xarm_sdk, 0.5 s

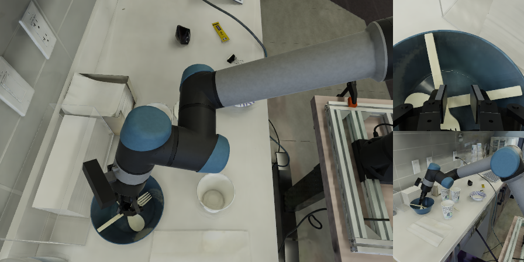R 784 220 68, 35 27 -90, 60 -80 0, 25. Camera 591 331 685, 3 -46 -89, -100 -7 0
arm.set_servo_cartesian([783.6, 219.8, 68.2, -179.7, -26.3, 36.9])
arm.set_gripper_position(250)

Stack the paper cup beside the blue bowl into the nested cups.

arm.set_servo_cartesian([702.9, 218.2, 117.3, -183.8, -18.3, 36.9])
arm.set_gripper_position(251)
